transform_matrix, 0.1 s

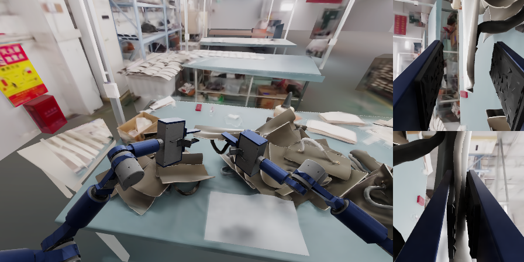R 634 -122 328, 83 55 -5, 6 1 100, 5. L 611 4 348, 68 -66 -34, -35 11 -93, 33. Base. Camera 114 2 753, 79 0 -61, 0 -100 1
right matrix: -0.551 0.055 0.833 0.634 0.834 0.010 0.552 -0.122 0.022 0.998 -0.052 0.328; gripper: 0.005
left matrix: -0.646 -0.352 0.677 0.611 -0.747 0.112 -0.655 0.004 0.155 -0.929 -0.335 0.348; gripper: 0.033
base: 0.000 0.000 0.000

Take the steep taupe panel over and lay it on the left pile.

right matrix: -0.551 0.056 0.833 0.634 0.834 0.010 0.552 -0.122 0.023 0.998 -0.052 0.328; gripper: 0.000
left matrix: -0.647 -0.352 0.677 0.616 -0.747 0.112 -0.655 0.000 0.154 -0.929 -0.335 0.345; gripper: 0.032
